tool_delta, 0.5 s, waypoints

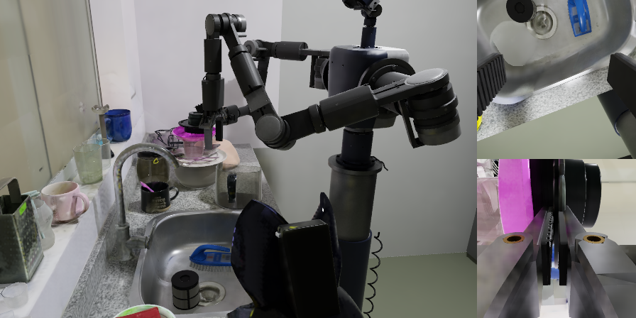R -122 426 1681, -52 -5 -85, 2 -100 4, 4. L -72 344 1067, -1 100 1, 32 0 95, 73. Camera 839, 0 34 94, 100 0 0

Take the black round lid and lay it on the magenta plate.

R501486502500500499496 L500500500500500500502
